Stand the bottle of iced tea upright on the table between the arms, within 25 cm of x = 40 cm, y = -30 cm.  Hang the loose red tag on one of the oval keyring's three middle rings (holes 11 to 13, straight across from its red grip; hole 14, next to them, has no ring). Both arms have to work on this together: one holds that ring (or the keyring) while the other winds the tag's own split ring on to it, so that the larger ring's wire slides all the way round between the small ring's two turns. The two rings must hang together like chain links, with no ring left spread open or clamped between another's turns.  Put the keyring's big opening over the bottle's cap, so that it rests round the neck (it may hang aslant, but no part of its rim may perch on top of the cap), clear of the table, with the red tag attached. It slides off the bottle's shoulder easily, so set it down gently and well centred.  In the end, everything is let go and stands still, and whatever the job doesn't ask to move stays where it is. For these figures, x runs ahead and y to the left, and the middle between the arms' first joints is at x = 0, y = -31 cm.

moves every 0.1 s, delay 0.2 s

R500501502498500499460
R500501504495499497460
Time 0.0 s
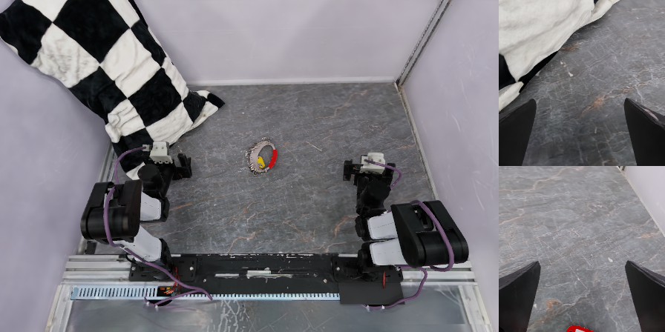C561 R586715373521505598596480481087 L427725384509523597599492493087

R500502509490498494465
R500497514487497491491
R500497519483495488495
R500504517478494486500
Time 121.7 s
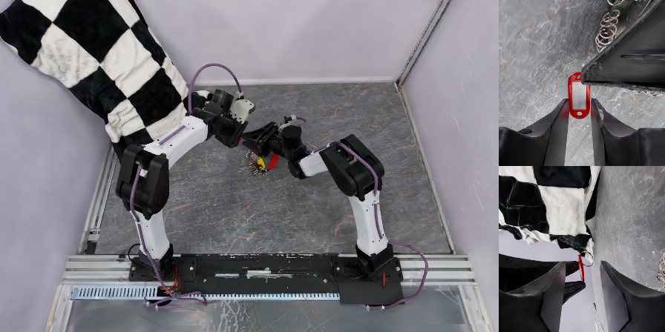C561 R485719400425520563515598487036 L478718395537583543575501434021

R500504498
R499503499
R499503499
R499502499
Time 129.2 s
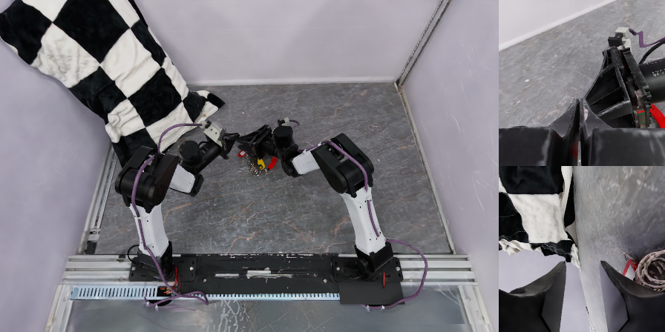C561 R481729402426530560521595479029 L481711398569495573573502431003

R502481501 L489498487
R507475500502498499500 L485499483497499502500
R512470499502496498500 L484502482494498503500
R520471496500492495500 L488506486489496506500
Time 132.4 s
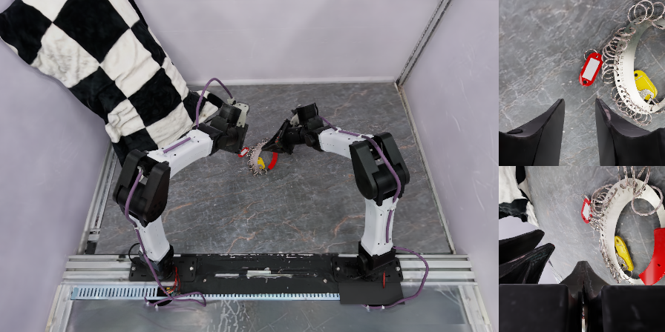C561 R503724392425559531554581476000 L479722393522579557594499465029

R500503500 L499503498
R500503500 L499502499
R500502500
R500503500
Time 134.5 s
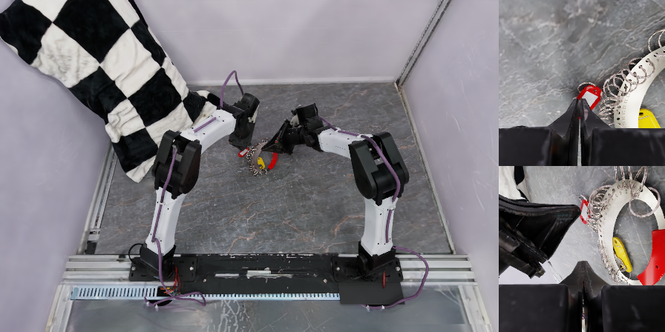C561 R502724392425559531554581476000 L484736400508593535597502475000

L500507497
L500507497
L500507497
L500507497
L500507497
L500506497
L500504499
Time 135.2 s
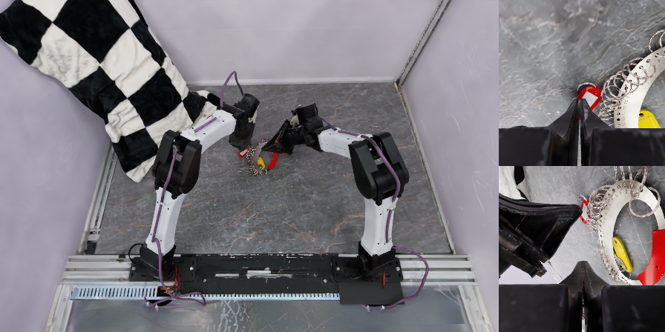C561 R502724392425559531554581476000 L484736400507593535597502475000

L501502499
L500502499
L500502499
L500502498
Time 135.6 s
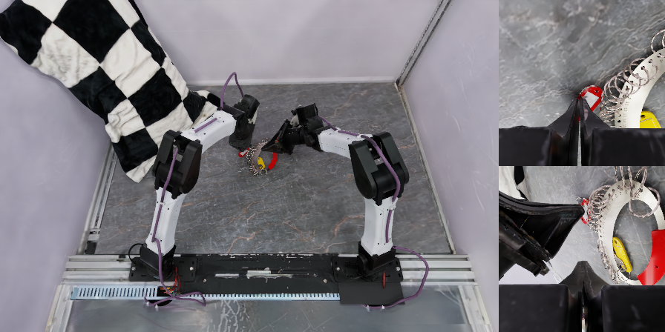C561 R503725392425559531554581476000 L484737399508593535597501475000

L500502498
L500502498
L500502498
L500502498
L500502498
L500502498
L499502498
L499503497
L499505497
L499506496
L498507496
L498507496
L498507496
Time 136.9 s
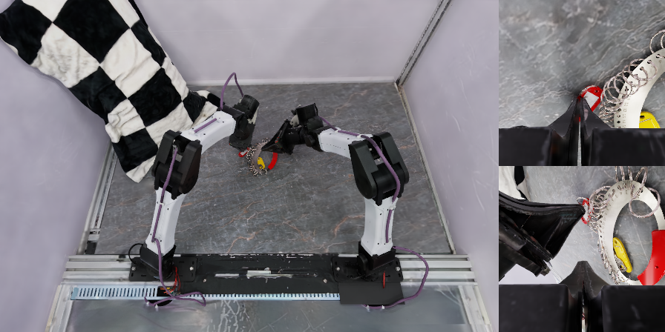C561 R503724392425559531554581476000 L484737400508593536597501475000

L498507496
L498507496
L498507496
L499507496
L499507496
L499507496
L498507496
L498507496
L498507496
L499507495
L499507496
L499507496
L498507496500502500500
L499507496503504499500
L499506496509508496500
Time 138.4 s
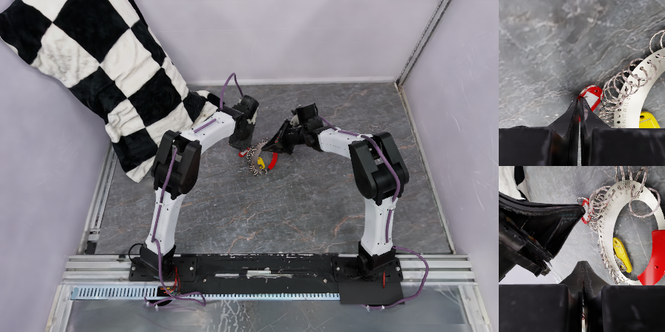C561 R503724392425559531554581476000 L484737400509593536597501475000

L500505496513511495500
L500504497517514494500
L500504498518515495500
L500503499518516495500
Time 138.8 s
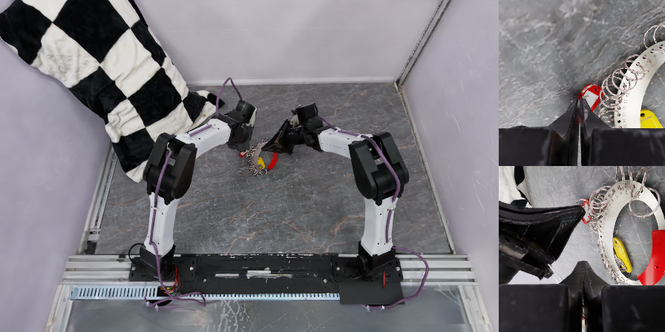C561 R503724392425559531554581476000 L484737399516587546596498471000

L501503499518516495500
L498503498515514496500
L495503497512512497500
L490503494507508500500
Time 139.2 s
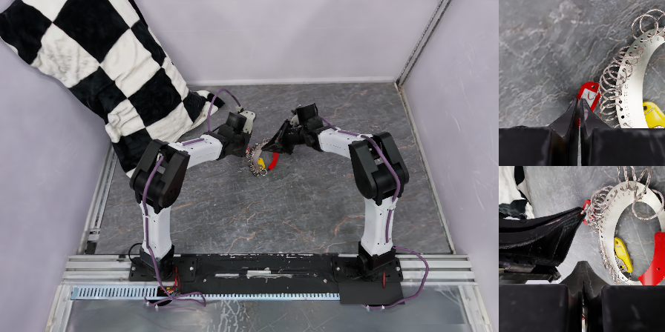C561 R503724392425559531554581476000 L485736398529575560591498458000

L486504491503506502500
L481505489500503504500
L478505487498502505500
L478505488497500506500
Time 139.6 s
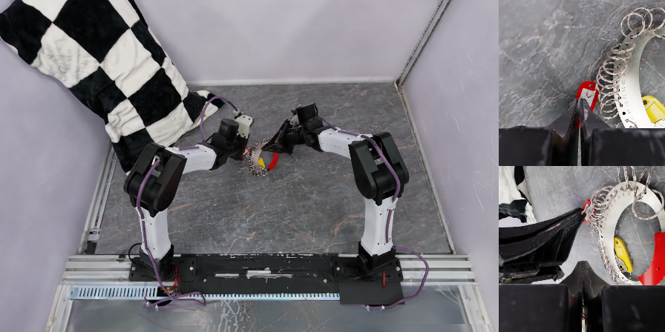C561 R503724392425559531554581476000 L485736398538566565587497451000

L478505488496500506500
L478505489496499506500
L478505489496499506500
L478505489496499506500
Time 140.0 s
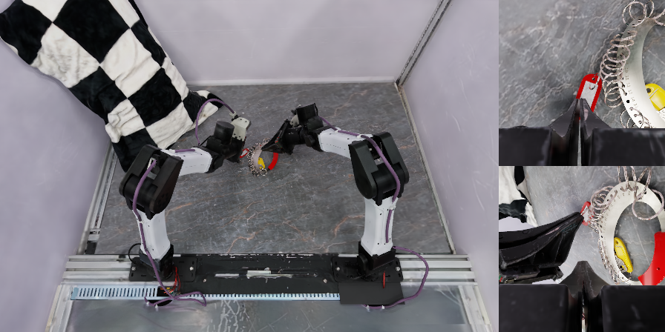C561 R503724392425559531554581476000 L482736396540565565586497450000

L479505490496499506500
L479505490497499506500
L481505491497499507500
L483505492497499507500
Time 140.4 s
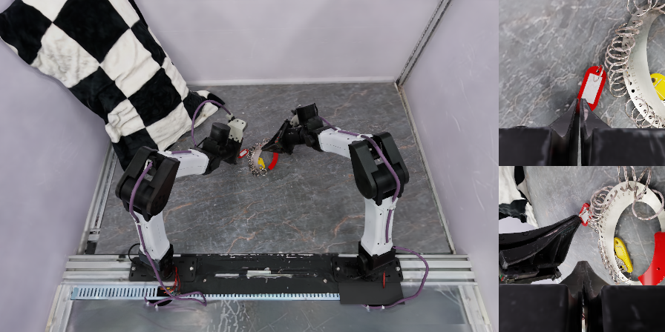C561 R503724392425559531554581476000 L480736395541565564586496449000

L486505494497499507500
L486504494497499506500
L486505494496498506500
L486505494496498506500
L487505494496498506500
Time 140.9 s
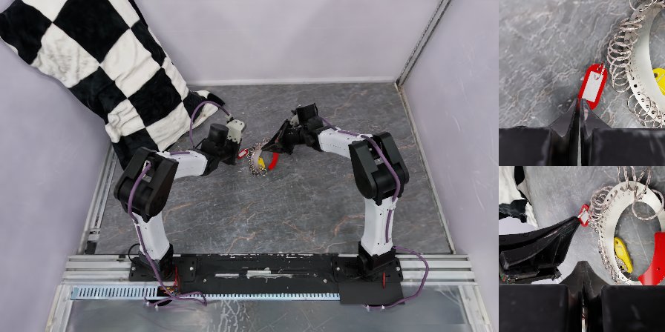C561 R503724392425559531554581476000 L479736394541565564586497449000

L488505495497499505500
L491504496497499504500
L494504497498499503500
L498502499
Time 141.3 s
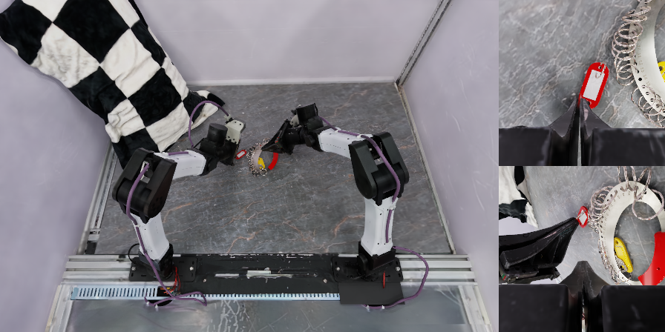C561 R503724392425559531554581476000 L477736393538567563586498449000

hold
hold
L500499500500499501514
L500496500500499501513
L500491500500500500512
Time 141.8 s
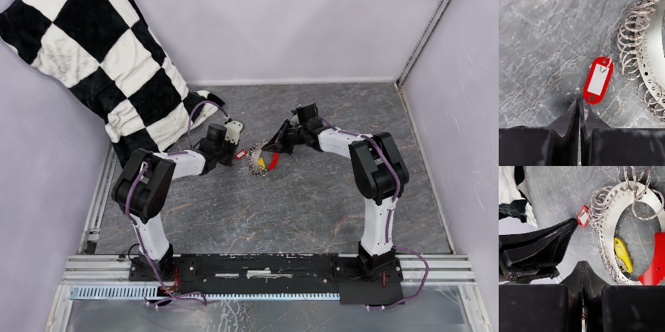C561 R503724392425559531554581476000 L476737392537568563586499450000

L505486498500503498500
L509484500503508495500
L512481504507512492500
L516480508511517488500
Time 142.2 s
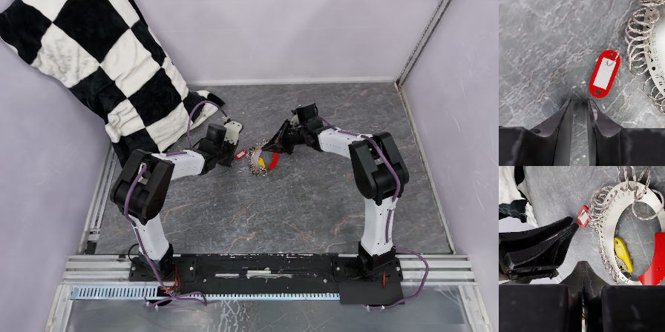C561 R503724392425559531554581476000 L474737391534571562587501451013

L519479509515521484500
L523477511517524482500
L526476512519526481500
L528476513520527481500
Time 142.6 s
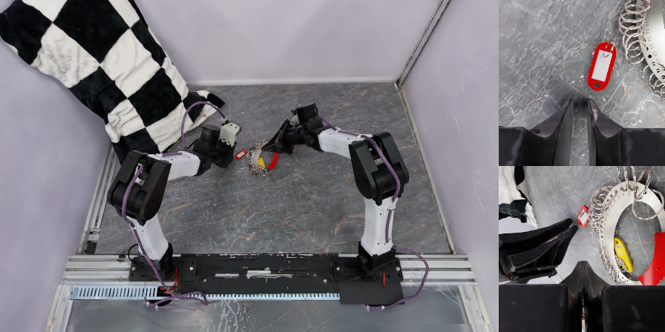C561 R503724392425559531554581476000 L473737391544567560582498442013

L531475514521528480500
L531476513520525482500
L529478512518522484500
L527480510515516488500
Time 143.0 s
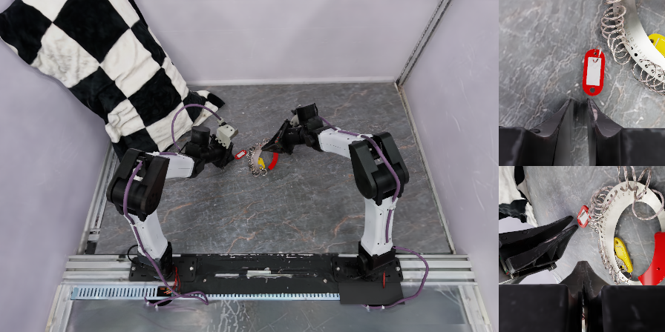C561 R503724392425559531554581476000 L475736392561556556570495428013

L524482509513512490500
L520482509511509492500
L518482508510508493500
L516482508509507493500
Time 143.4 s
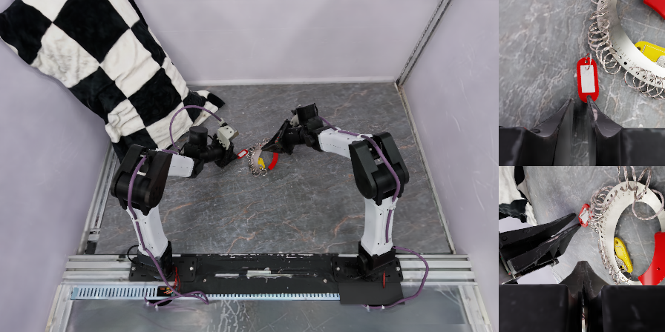C561 R503724392425559531554581476000 L478736393570549552562495422013

L516482507509507493500
L516482508509506493500
L516482507509506493500
L514482508508505494500
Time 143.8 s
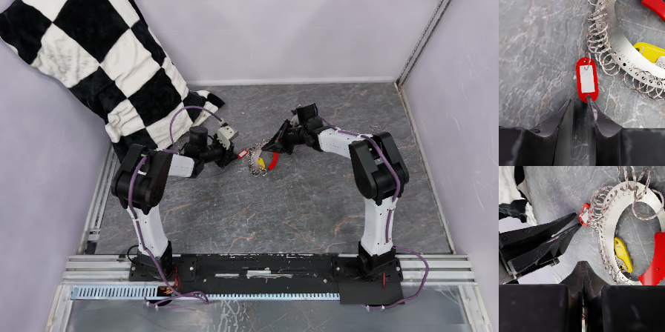C561 R503724392425559531554581476000 L478736393571548552561496421013

L510483508508504495500
L508483509507503496500
L507483510507501496500
L505484510506500497500
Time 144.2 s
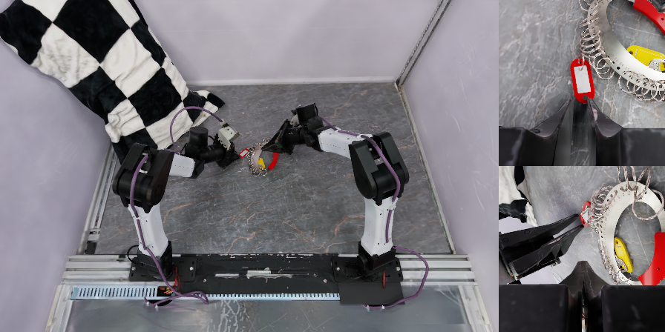C561 R503724392425559531554581476000 L480736393574545550558495418013

L504488508505500498500
L502492505503500499500
L501496502
hold
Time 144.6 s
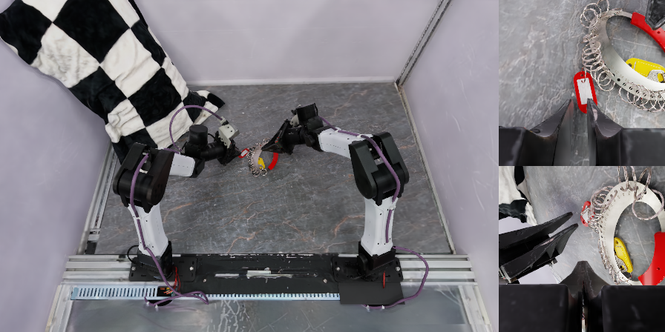C561 R503724392425559531554581476000 L482732395576540551556498417013

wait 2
L501500500
L503500501
L505501502
L506502503
L506504504
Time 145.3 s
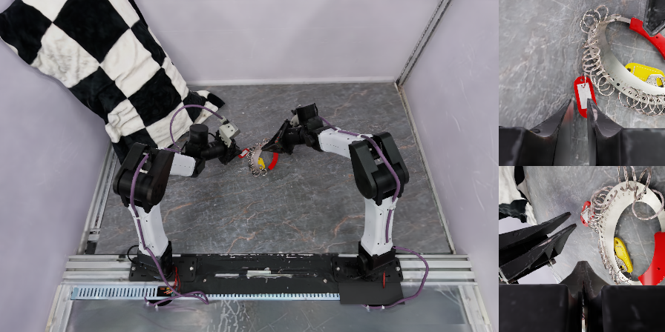C561 R503724392425559531554581476000 L483731395577539551556499417013

L506507504
L505509505498497501500
L504510505498497502500
L502510506499497502500
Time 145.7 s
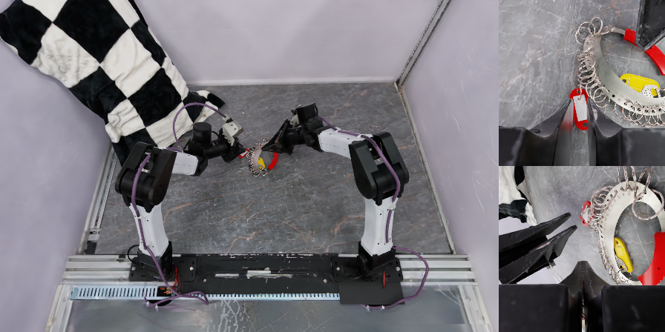C561 R503724392425559531554581476000 L486730396578538550554499416013

L501509507499497502500
L500510506499497502500
L500510506499496502500
L499509505499497502500
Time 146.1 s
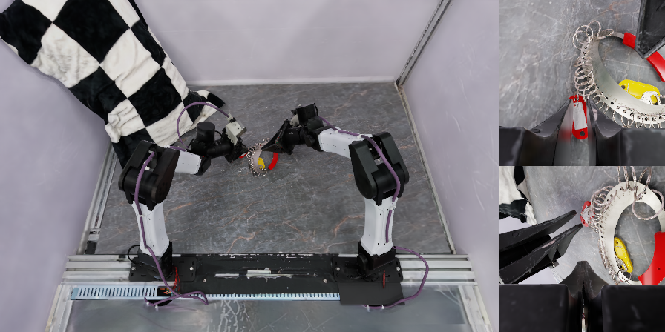C561 R503724392425559531554581476000 L488731397578538549554498416013

L498508504500497502500
L496506504500497501500
L495506504500497501500
L495506503500497502500
